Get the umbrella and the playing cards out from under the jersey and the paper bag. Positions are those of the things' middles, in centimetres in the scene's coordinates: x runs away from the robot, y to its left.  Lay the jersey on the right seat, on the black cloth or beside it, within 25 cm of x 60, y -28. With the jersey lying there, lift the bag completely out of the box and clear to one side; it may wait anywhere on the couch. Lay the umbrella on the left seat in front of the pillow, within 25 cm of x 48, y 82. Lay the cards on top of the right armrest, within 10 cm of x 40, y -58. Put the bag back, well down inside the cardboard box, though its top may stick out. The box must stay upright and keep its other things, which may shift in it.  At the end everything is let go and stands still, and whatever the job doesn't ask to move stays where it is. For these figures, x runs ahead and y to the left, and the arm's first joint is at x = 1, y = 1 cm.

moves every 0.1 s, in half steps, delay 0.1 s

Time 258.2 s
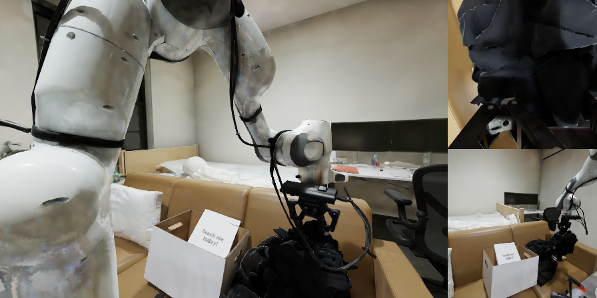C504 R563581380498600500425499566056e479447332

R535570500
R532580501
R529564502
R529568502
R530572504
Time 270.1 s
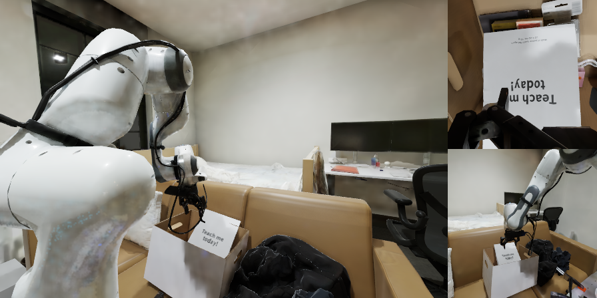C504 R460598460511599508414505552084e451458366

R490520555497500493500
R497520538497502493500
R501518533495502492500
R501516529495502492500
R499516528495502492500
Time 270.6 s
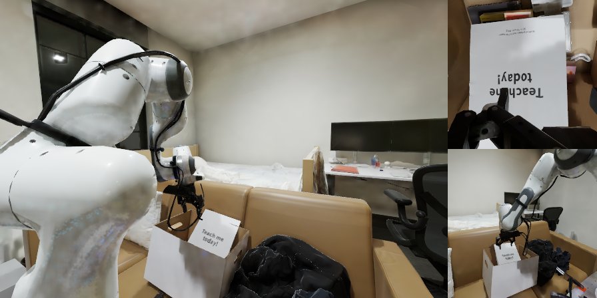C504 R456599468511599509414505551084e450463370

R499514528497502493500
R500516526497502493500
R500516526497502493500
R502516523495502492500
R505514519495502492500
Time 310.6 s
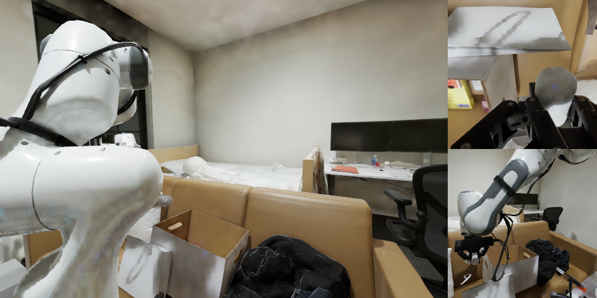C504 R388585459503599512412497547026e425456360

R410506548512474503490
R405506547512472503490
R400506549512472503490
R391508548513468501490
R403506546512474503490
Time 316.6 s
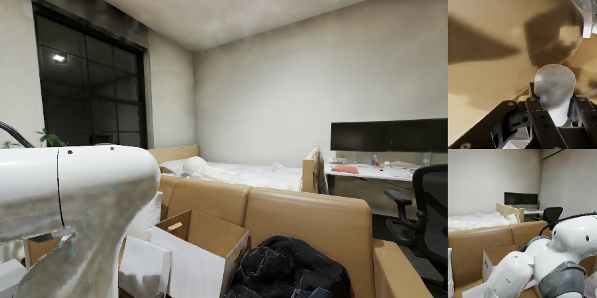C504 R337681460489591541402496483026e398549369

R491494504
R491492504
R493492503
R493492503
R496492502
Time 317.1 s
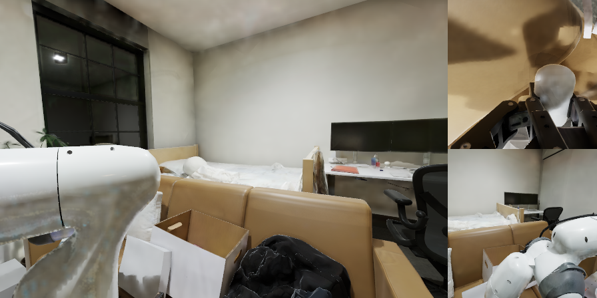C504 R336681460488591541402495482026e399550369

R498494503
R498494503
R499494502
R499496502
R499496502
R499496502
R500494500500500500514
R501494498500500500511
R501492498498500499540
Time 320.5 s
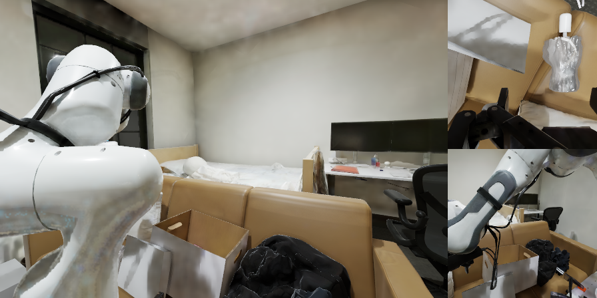C504 R367593460499599510400498509085e421465368

R595498483494510506500
R580498488497508505500
R582498489497510505500
R583498488496510507500
R590500487496512507500
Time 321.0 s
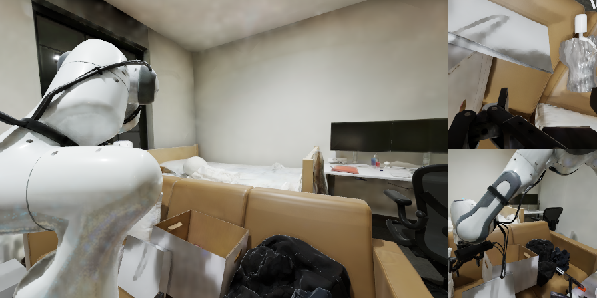C504 R381593460497600506401497514085e427462368

R576498488499508506500
R580498488499510506500
R581498487498510508500
R590498487496510507500
R575498490497508505500
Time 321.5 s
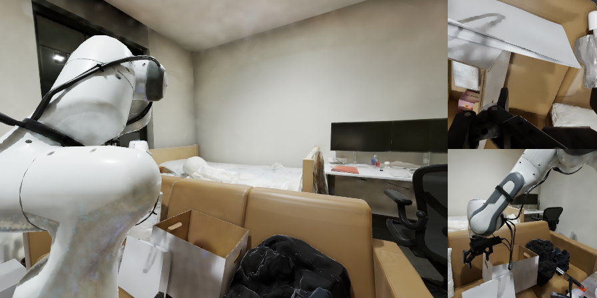C504 R396593460495600504402494519085e434460367

R579498490497510505500
R580498488497510505500
R590498487496512507500
R574498487497510505500
R578496487495510504500
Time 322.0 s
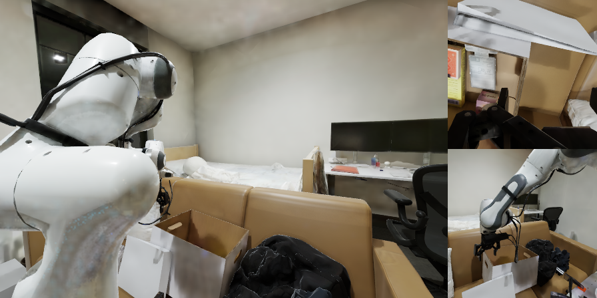C504 R411593462492600502403491525085e440459367

R579496486495510504500
R589496485492510505500
R574496482492508505500
R578496484492510505500
R578496487492510505500
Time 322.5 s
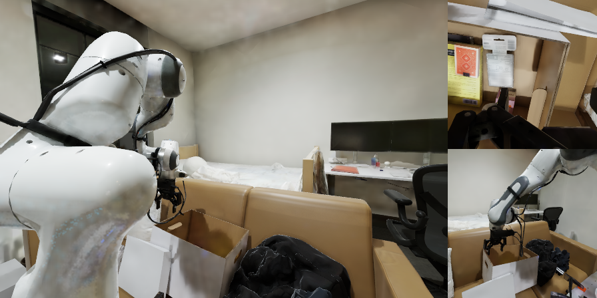C504 R426593462490599501405490530085e446459367

R588496491492512505500
R571496492492510505500
R576496495494510506500
R579498497494510506500
R590498499492512505500
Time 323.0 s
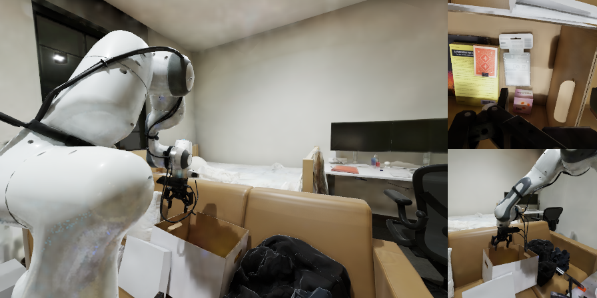C504 R440593461487599498407489535085e452459366

R574502501492510505500
R578506503492510505500
R581514505492510505500
R593520506492512505500
R578520506494510506500
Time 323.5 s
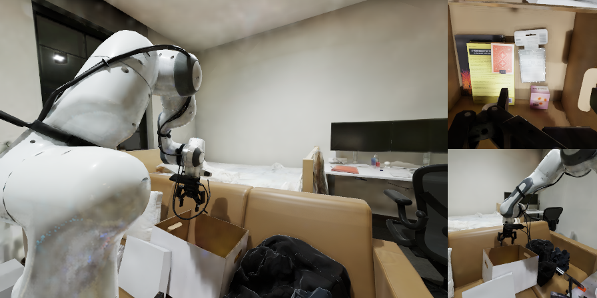C504 R454591461485599496409488540085e457460366

R574540506494508506500
R568558504494508506500
R570574505493508503500
R553562505495506504500
R539574505496506502500
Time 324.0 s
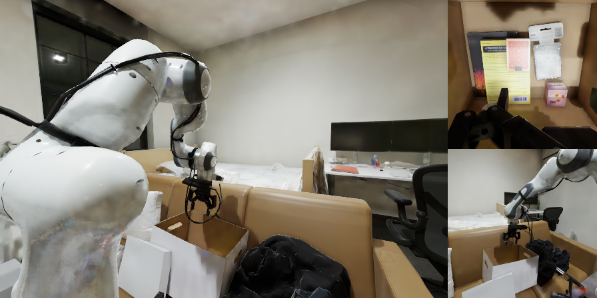C504 R467597461482598494411487544085e463465368

R526584504
R520600505
R519586507
R518592509
R516596508
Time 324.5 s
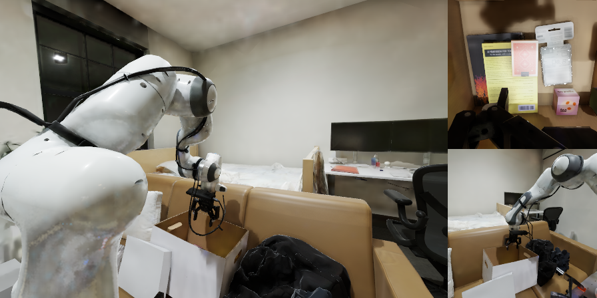C504 R469610461480598493412485545085e466473373

R515604507
R515588507
R516588505
R516584508501500494500
R517580506501500494500
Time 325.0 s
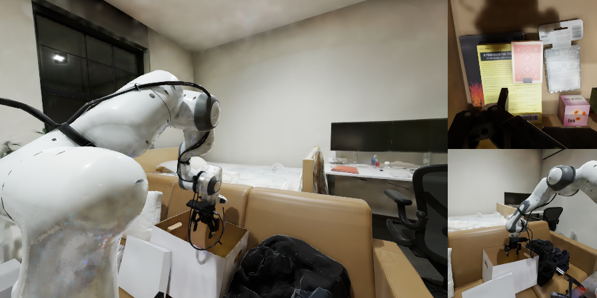C504 R468624460479597493412484546085e468481378

R517574506501500494500
R520566505501500494500
R520550505501500494500
R520542505501500494500
R520538505501500491500
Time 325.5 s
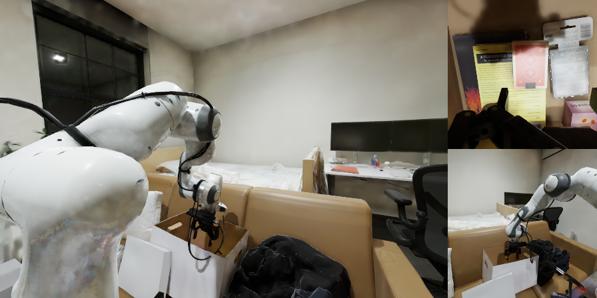C504 R468634460478597493413484546085e469488380

R518538504501500491500
R520538503501500491500
R518540502501502494500
R518540502501502494500
R521536501501502494500
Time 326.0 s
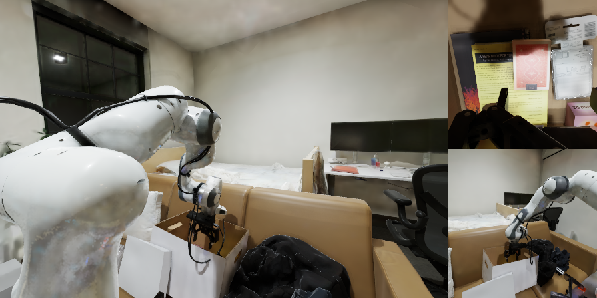C504 R468637461479597493412484545085e469491381

R521530501501502494500
R520524503500502493500
R520520503500500493500
R519518500500500493500
R519518500500500493500
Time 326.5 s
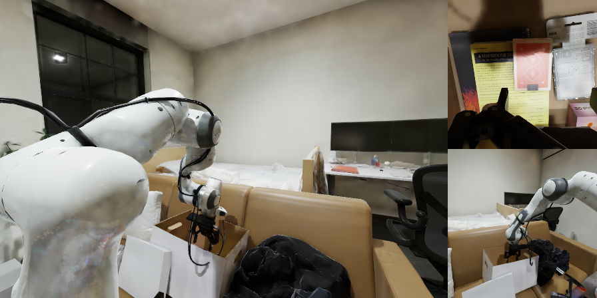C504 R468639461479598493412484545085e469493382

R515518498
R509512501
R503508502
hold
hold
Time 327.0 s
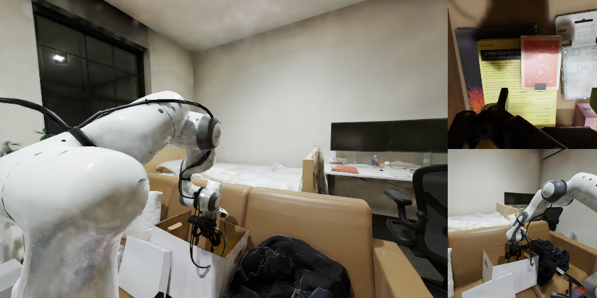C504 R470642461482598493412486545085e469494383

hold
hold
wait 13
R494522494
R486546492
R480574490502498501500
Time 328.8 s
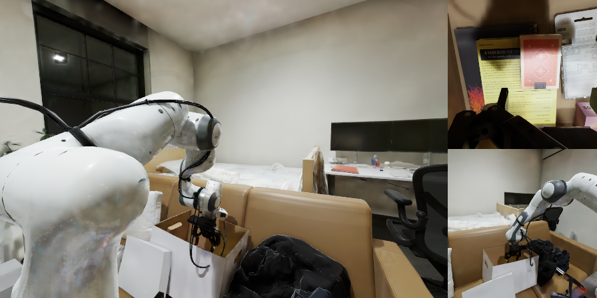C504 R470642461482598493412487546085e469495383

R476594493
R479582499502496501500
R482574506
R488564512
R493546515
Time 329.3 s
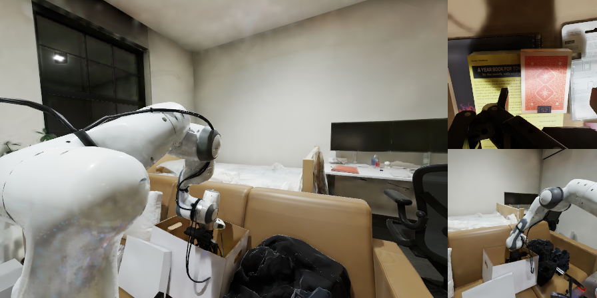C504 R466655457481598492412487545085e469503385

R495544516
R496542514
R496542514
R497536512
R497534512
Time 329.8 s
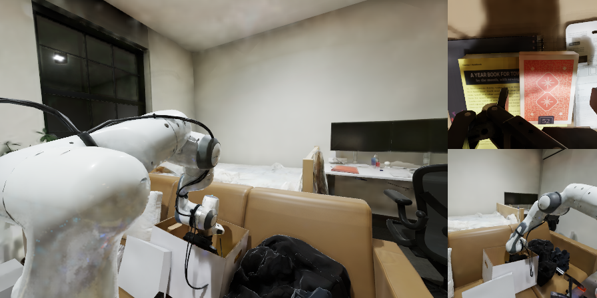C504 R465661457481598492412486545085e468509386

R497530512
R497530512
R498530511
R498532511
R501526510
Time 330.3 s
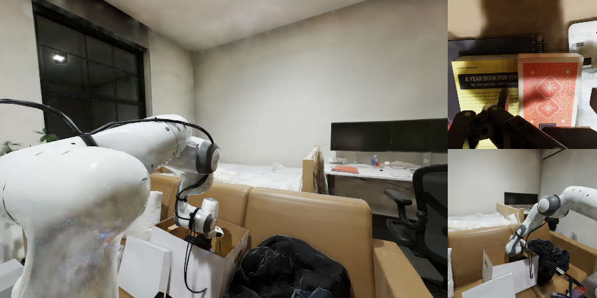C504 R464665457481598493412486545085e468512386

R501520510
R503516511
R503512511
R501510510
R501510510
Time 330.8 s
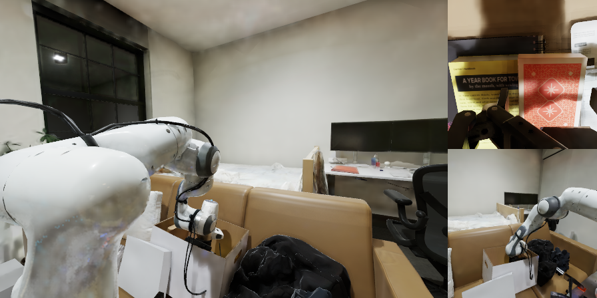C504 R464667457481598493412486545085e468514386

R500510507
R501508506
R501506503
hold
hold
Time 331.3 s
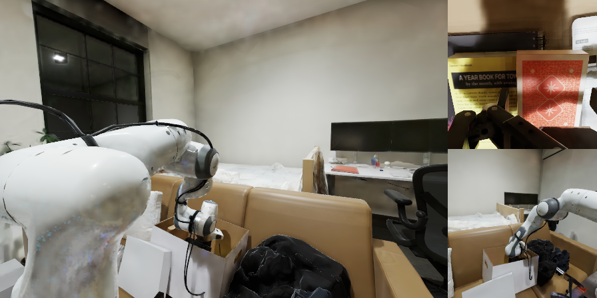C504 R464668458481598493411486544085e467516386

hold
hold
hold
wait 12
R499498497500500500460
R499498497500500500460
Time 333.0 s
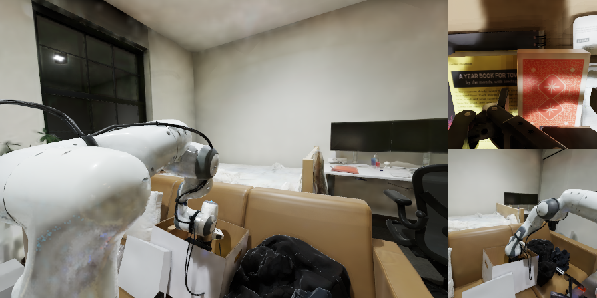C504 R464668459481598493411486544083e467516386

R499498497500500500460
R499498497500500500460
R499498497500500500460
R499498497500500500460
R499498497500500500460
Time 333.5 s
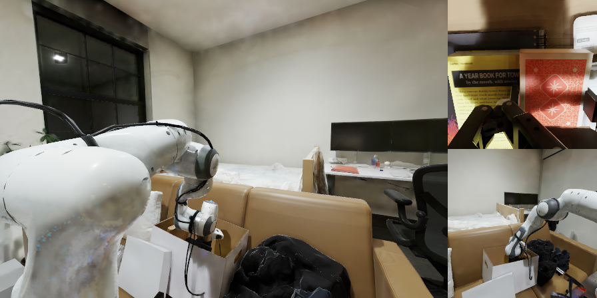C504 R464668459482598493411486544064e467516386

hold
hold
hold
hold
hold
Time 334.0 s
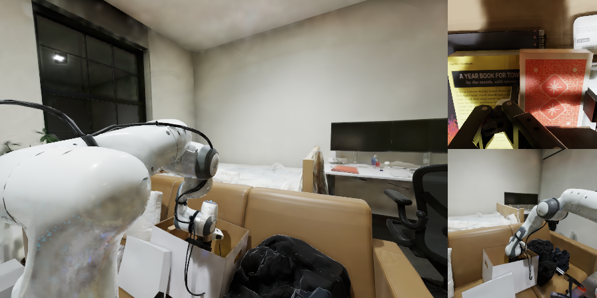C504 R464668459482598494411486544064e467516386

hold
hold
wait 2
R502470501
R504442500
R508396502
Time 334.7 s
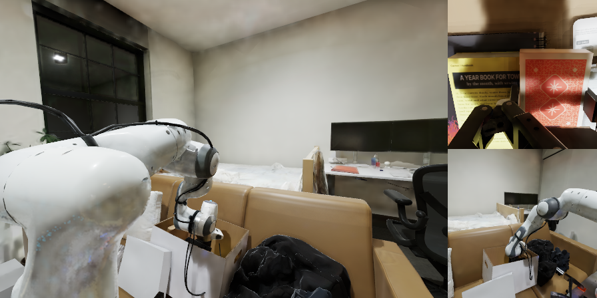C504 R464667458482598494411486544064e467514386

R509362501
R508338495
R504326486
R500324481495502504490
R498326480495502504490
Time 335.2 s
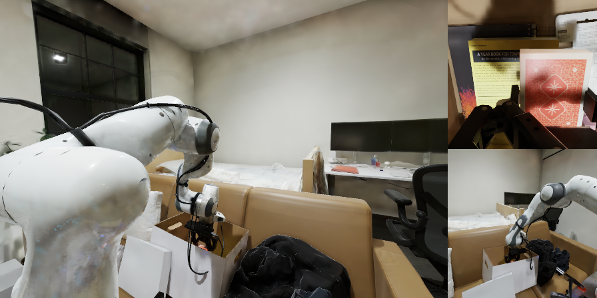C504 R468644461483598495410487542064e468495383

R499330476495502504490
R500332474495504504490
R507344450496504502490
R515354430497504501490
R520392411499504497490
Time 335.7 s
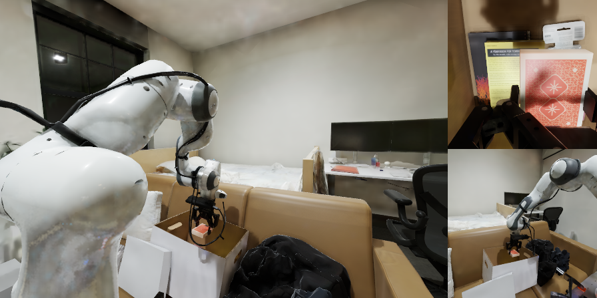C504 R470614458483598494411487543064e467473373

R521426400500504496490
R520450399501502494490
R511470429
R512480435506502494490
R518484436507502493490
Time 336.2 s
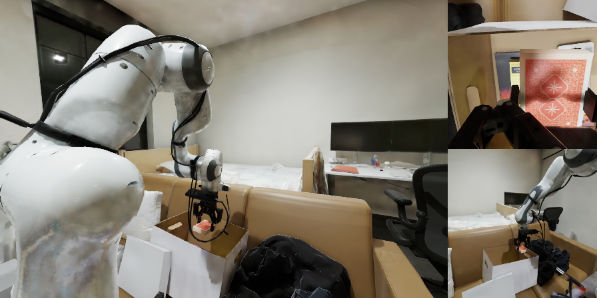C504 R475603440486599493411491545064e465458361

R525486429507502493490
R525486445507500493490
R528484442507500493490
R530482441508500491490
R533484431506500490490
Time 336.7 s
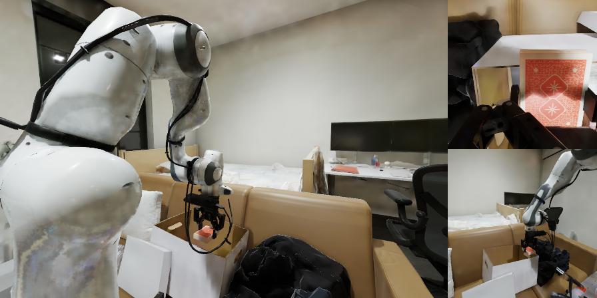C504 R479603425489599495412493547064e464452354

R527484449506500490490
R533482447506500490490
R538482446506500490490
R543484437507498488490
R538484453506498490490
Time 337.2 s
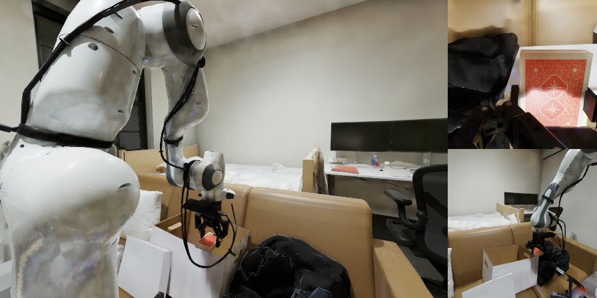C504 R483603411493600496413496549064e462447347

R546484456506498490490
R555484456506498490490
R565484451506498490490
R556486466505496491490
R563486471506496494490
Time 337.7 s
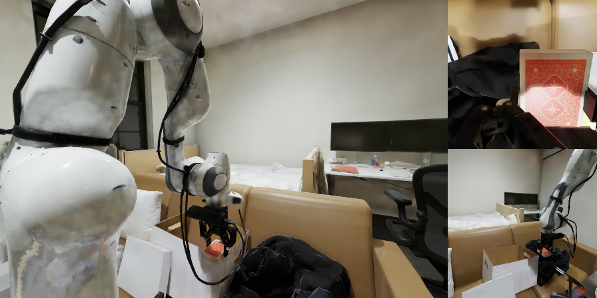C504 R491603398498600497413499550064e462444342

R572486474505496496490
R584488470505496496490
R573488481505496496490
R578490484505496496490
R580490488505496496490
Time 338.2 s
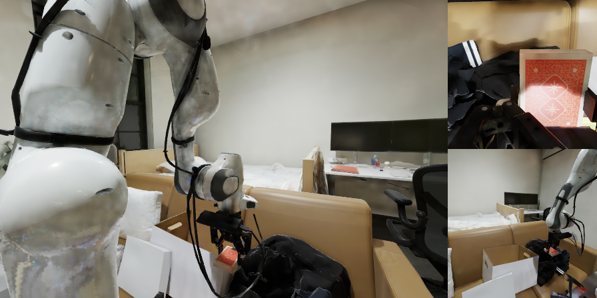C504 R502603388498600498413500550064e465443338

R591490486505498496490
R580492495505498496490
R588492495
R594494497
R605496494
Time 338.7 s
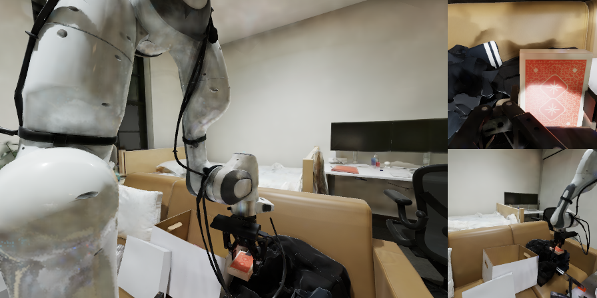C504 R513602380499600498413500549064e468443335

R592500500
R594504497
R595506495
R605506490
R591506497
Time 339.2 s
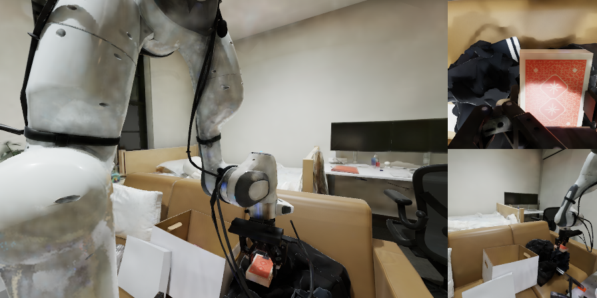C504 R526601374501600500413501549064e473444332

R595506495
R597506492
R606506488
R593506494
R597508492
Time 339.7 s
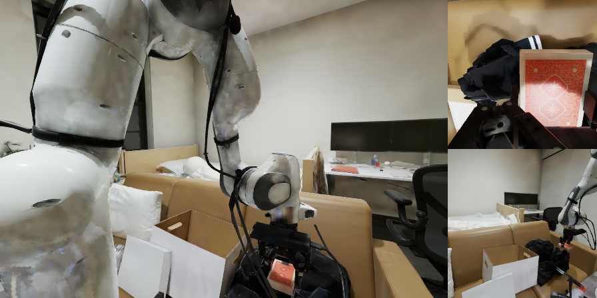C504 R540601367501600500413501549064e478446331

R600508491
R608508484
R594508492
R596508489
R602508487
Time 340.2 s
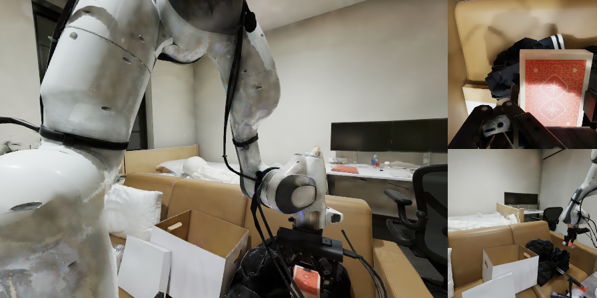C504 R553602361501600500413501549064e484449329

R609508483
R595508490
R599510488
R603510486
R612510482
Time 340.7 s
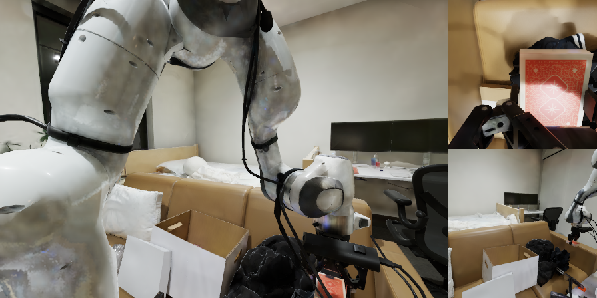C504 R565602355501600499413501549064e490452327

R597508487
R600510486
R604510484
R611510479
R597510487
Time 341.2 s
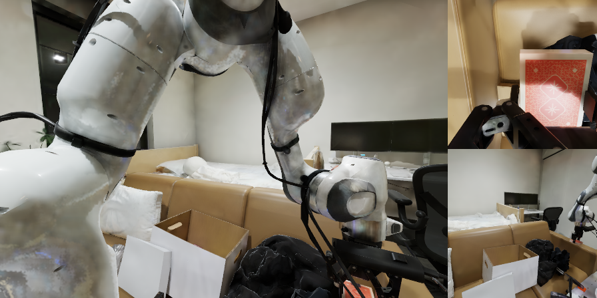C504 R579602348501600499413501549064e496457324

R599512484
R604512484
R612512478
R598512485
R600512482
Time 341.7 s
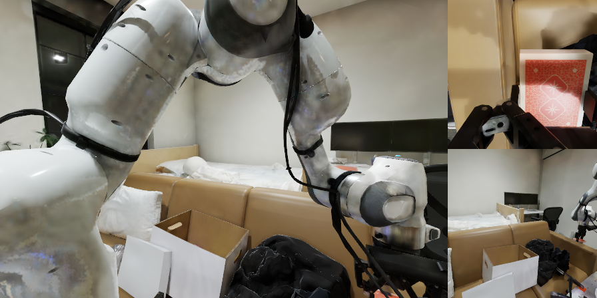C504 R592602342501600499413501549064e502462322

R603514481
R612514478
R597514484
R590532487
R580546493
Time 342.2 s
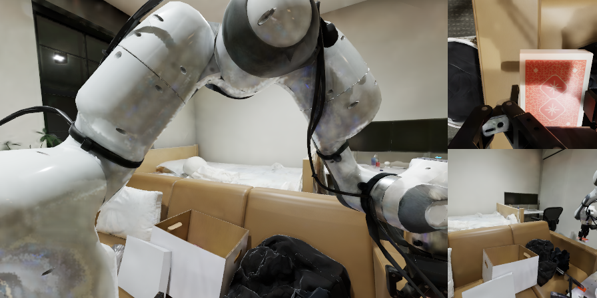C504 R605602335501600499413501549064e508470320

R573552496
R568552497
R561544500
R550538503
R541532506
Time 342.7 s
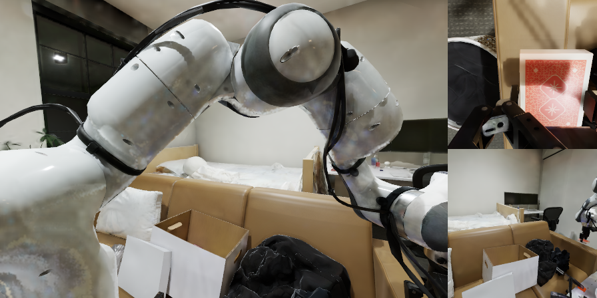C504 R612609332500600499413501549064e514478318

R534530509
R529528511
R529528511
R527528510
R529524511
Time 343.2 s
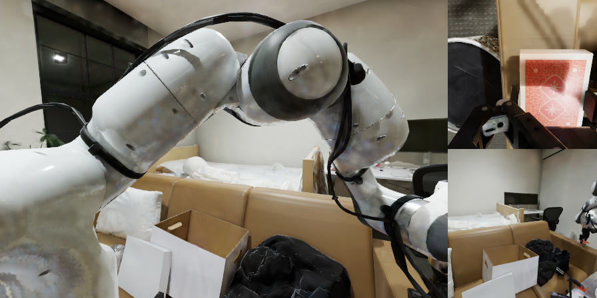C504 R614613332500600499413500549064e516482318

R529520511
R529514511
R529510511
R527508510
R527508510
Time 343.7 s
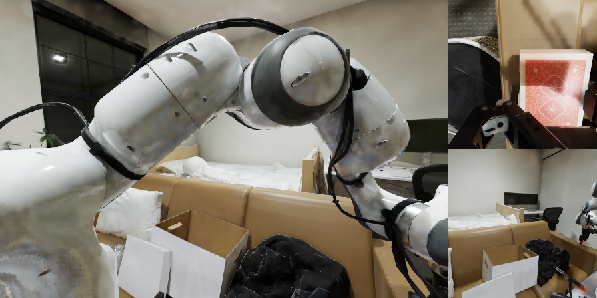C504 R614615332500600499413500549064e517484319

R524506510
R523502509
R518496509
R512492507
R506492506
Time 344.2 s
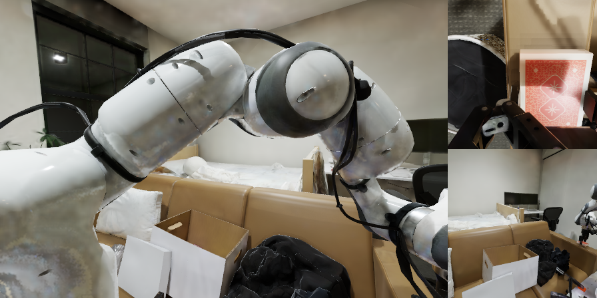C504 R617617332500600500413500549064e518487319

R500494504
R496496502
R496498500
R496498500
R496498500
R497498498
R497498498
R497498498
R497498498
R497498498
R497498498
R497498498
R497498498
R497498498
R497498498
R497504498
R497510498
R498510499
